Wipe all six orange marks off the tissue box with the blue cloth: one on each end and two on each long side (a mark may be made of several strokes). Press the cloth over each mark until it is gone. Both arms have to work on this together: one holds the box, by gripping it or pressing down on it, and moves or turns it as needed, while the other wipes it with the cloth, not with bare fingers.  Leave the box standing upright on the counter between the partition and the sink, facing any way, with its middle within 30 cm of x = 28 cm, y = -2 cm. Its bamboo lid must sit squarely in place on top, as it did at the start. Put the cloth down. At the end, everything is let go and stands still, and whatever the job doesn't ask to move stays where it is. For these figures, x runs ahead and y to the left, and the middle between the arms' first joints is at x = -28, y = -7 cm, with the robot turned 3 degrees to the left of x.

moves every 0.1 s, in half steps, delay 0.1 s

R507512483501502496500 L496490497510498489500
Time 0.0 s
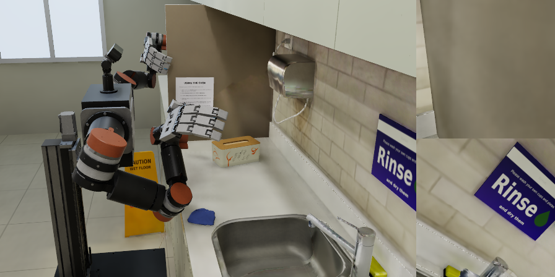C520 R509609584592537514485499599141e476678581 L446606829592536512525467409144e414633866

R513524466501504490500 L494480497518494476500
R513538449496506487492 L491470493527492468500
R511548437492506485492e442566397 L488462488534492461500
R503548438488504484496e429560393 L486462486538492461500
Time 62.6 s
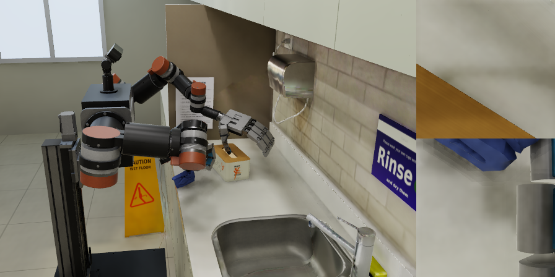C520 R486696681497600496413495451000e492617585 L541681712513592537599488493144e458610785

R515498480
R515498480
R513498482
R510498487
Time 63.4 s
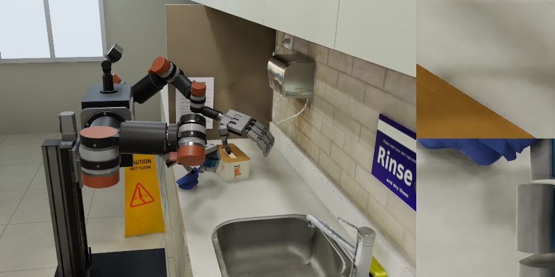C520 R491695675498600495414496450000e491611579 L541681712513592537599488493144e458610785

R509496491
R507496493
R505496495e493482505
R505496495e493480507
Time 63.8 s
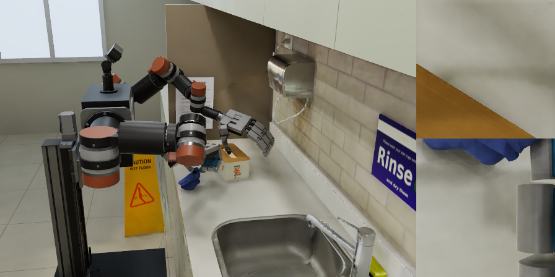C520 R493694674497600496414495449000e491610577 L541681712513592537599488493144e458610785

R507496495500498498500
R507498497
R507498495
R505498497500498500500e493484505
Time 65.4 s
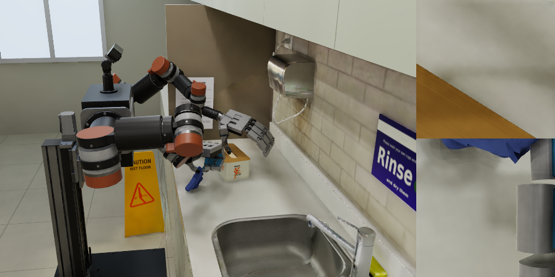C520 R496692671498600495415495447000e487603578 L541681712513592537599488493144e458610785

hold
Re495492507
Re497494508
hold
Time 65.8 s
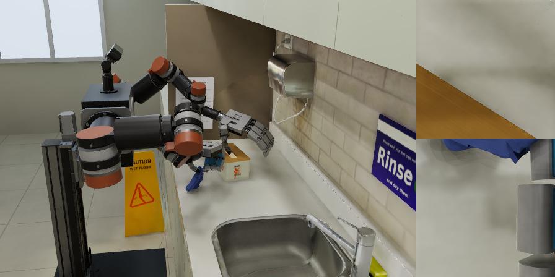C520 R496692671498600495415496447000e487602579 L541681712513592537599488493144e458610785

hold
hold
hold
hold
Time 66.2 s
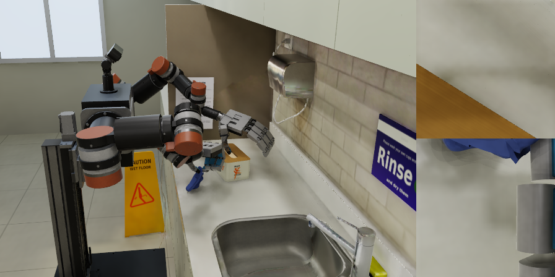C520 R496692671498600495415495447000e487602578 L541681712513592537599488493144e458610785

hold
R503496494500498500500
R508490489502496500500
R513484482502494498500
R516482476500492498500
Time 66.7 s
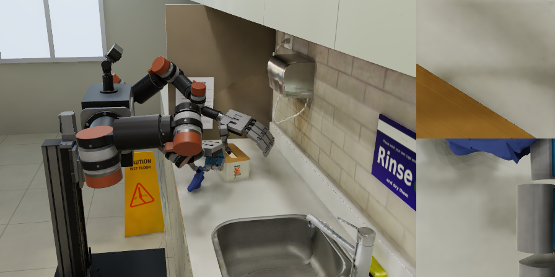C520 R497690669498600496417496444000e487601574 L541681712513592537599488493144e458610785

R516480476500494498500
R518478476502494498500
R516480476502492500500
R516480476502494500500
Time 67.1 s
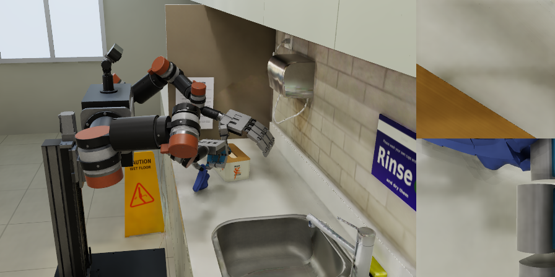C520 R500686664499600497421497439000e486600565 L541681712513592537599488493144e458610785

R515482478502494498500
R515484480502494498500e499514449
R510488485e501518454
R508490489500498500500
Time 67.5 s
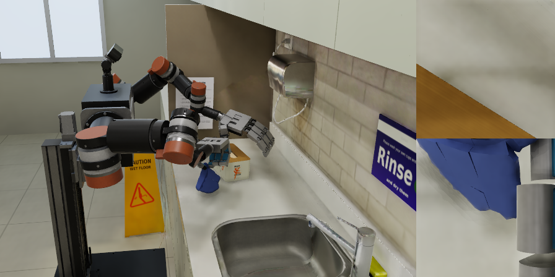C520 R503682660500600498423499436000e485600556 L541681712513592537599488493144e458610785

R505494495
R502498498
hold
hold
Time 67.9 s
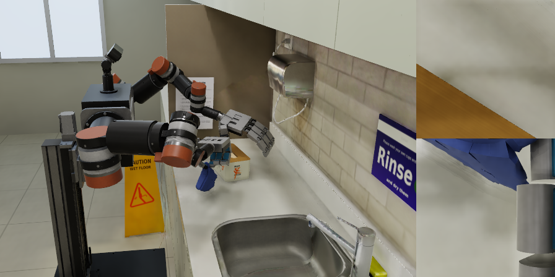C520 R503681659500600498424498436000e485601554 L541681712513592537599488493144e458610785

hold
hold
hold
hold
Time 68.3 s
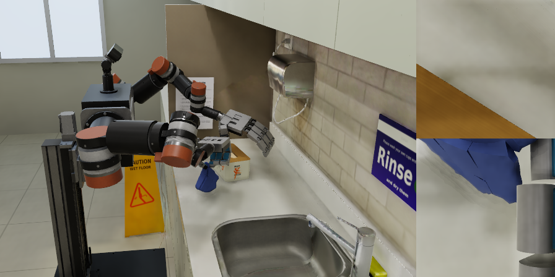C520 R503681659500600498424498436000e485601554 L541681712513592537599488493144e458610785

hold
hold
hold
hold
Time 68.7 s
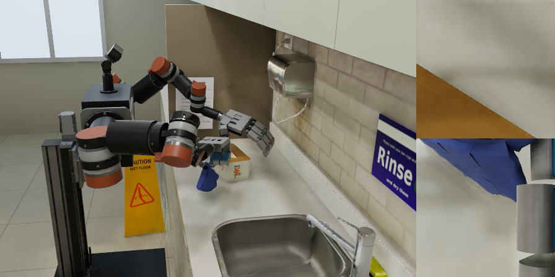C520 R503681659500600498424498436000e485601554 L541681712513592537599488493144e458610785

hold
hold
hold
hold
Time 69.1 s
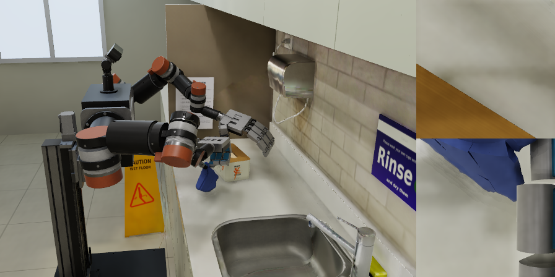C520 R503681659500600498424498436000e485601554 L541681712513592537599488493144e458610785

hold
hold
hold
hold
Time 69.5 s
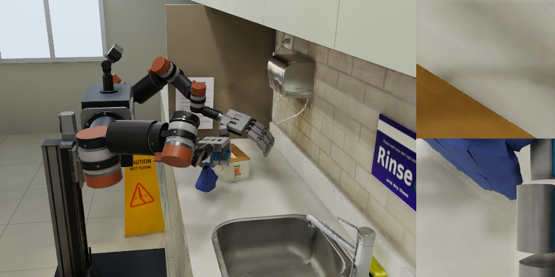C520 R503681659500600498424498436000e485601554 L541681712513592537599488493144e458610785

hold
hold
hold
hold
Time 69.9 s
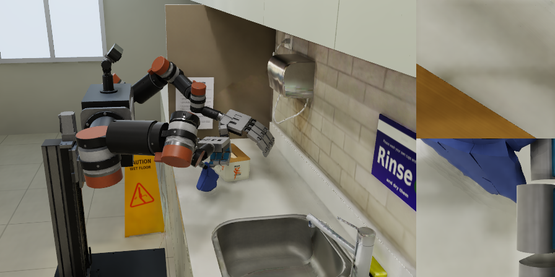C520 R503681659500600498424498436000e485601554 L541681712513592537599488493144e458610785

hold
hold
hold
hold
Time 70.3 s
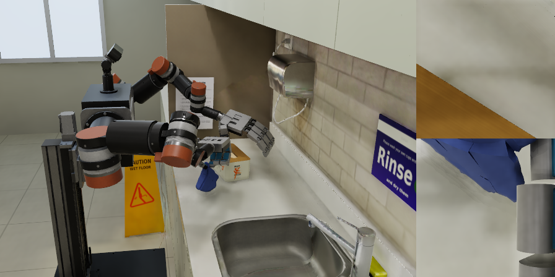C520 R503681659500600498424498436000e485601554 L541681712513592537599488493144e458610785

hold
hold
hold
hold
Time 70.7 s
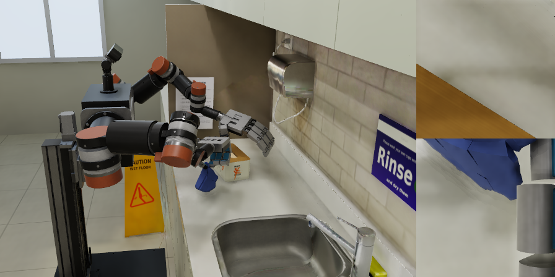C520 R503681659500600498424498436000e485601554 L541681712513592537599488493144e458610785

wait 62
R507498497
R513494496
R521492495
R527490494e505524468
